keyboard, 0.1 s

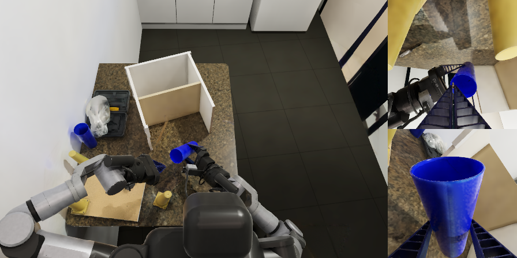R -12 1061 493, -69 24 68, 30 -76 57, 58. L -103 986 384, 50 79 36, -50 -8 86, 5. Camera 1172, 2 87 50, 100 -2 0

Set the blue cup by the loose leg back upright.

R> a1 i1 l1 x13 L> d1 f1 w1 x5
